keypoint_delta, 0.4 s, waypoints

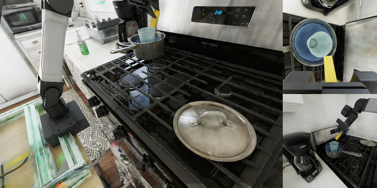R 50 101 678, 27 82 50, 65 -54 54, 26. Camera 352, -8 62 78, 99 12 0

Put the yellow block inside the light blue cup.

R439470570543494478497524461
